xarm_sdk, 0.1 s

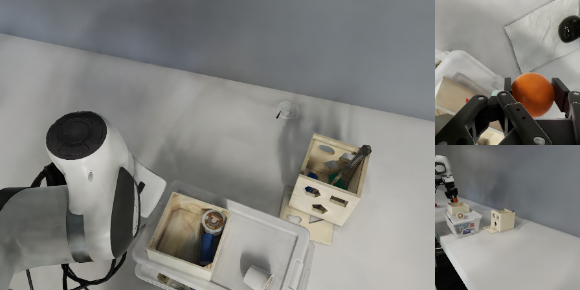R 397 261 194, 19 9 -98, 79 58 21, 49. Camera 146 -2 869, 53 16 -83, 28 -96 -1
arm.set_servo_cartesian([396.6, 260.7, 193.9, 168.1, 1.9, 126.0])
arm.set_gripper_position(473)

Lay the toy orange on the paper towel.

arm.set_servo_cartesian([431.1, 302.8, 130.2, 174.5, 0.8, 124.7])
arm.set_gripper_position(80)
